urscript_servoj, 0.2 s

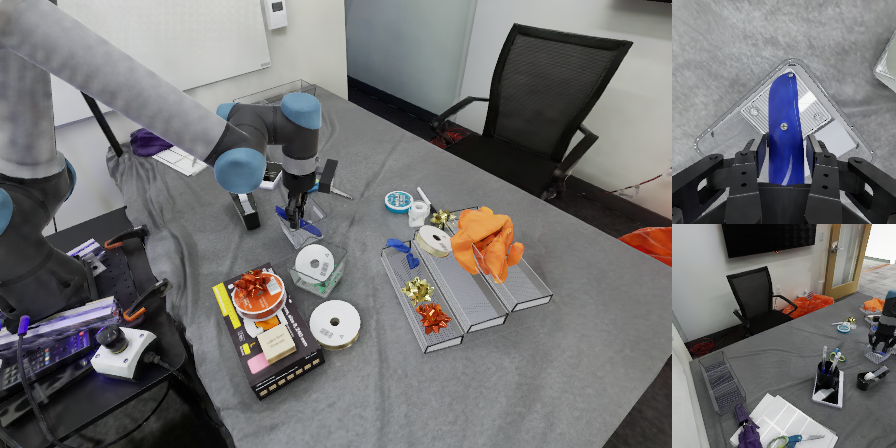R joints -209 -62 108 -127 -87 16, 532 -131 63, -12 12 -99, -72 -70 0, 37. Camera 270 -725 624, 39 62 -68, 82 -58 -6
servoj([-3.6519, -1.0856, 1.8927, -2.2137, -1.5223, 0.2829])
rq_move(145)

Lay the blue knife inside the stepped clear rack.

servoj([-3.6495, -1.0806, 1.8916, -2.2140, -1.5243, 0.2822])
rq_move(144)
